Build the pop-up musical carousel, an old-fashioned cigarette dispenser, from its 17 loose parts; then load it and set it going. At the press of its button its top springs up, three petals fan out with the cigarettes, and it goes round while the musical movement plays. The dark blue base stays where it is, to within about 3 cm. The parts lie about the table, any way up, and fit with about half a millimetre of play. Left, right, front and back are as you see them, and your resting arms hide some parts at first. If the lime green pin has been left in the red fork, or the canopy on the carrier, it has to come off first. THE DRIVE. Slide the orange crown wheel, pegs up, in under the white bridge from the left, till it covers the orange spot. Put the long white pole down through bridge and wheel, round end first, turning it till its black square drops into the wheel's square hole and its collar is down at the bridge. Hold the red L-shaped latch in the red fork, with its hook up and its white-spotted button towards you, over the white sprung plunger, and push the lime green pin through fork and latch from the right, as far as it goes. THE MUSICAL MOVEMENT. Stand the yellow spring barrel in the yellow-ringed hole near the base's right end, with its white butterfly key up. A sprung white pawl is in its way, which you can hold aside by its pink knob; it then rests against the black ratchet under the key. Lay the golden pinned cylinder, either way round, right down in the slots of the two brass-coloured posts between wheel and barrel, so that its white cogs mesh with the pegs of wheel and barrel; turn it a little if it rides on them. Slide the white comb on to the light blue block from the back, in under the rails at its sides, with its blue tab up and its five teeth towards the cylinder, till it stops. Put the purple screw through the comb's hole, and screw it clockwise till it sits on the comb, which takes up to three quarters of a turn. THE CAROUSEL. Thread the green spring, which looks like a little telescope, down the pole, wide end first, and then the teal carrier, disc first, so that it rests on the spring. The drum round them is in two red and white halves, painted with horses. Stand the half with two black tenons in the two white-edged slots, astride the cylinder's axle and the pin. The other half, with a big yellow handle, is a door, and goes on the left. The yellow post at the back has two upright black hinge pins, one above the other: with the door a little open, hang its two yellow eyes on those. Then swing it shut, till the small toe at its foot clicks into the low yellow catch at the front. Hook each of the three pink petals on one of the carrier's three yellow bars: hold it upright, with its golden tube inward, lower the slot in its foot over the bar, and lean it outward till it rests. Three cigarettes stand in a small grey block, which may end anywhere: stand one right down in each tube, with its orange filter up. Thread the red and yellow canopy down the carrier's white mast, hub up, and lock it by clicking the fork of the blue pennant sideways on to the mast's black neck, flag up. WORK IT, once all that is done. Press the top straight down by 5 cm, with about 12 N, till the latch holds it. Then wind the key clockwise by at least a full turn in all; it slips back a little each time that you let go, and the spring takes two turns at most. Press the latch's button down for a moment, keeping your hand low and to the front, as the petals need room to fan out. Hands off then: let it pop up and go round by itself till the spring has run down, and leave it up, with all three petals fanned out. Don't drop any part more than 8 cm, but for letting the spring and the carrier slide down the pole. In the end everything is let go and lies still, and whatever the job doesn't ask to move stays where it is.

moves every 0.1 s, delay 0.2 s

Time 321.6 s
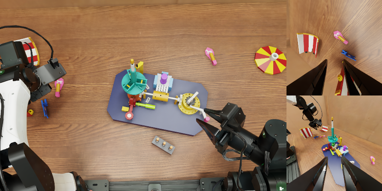C571 R541658290430532564567497574032 L414688326478592532547538420038

R499498497502498501500 L474502554507503525500
R499498498 L474503557507503527500
R499499498 L477499554508503524500
L479502551507503524500
